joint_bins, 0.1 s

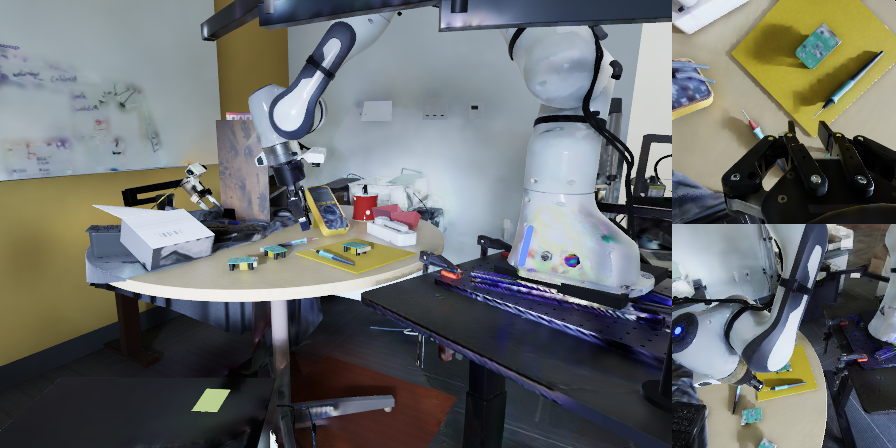R joints 13 35 9 -109 -22 129 -14, 548 169 75, -11 -27 -96, -77 64 -9, 36. Camera -335 761 304, 77 -60 -21, -62 -79 -1

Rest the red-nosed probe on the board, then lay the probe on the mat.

129 134 128 137 123 123 116 104
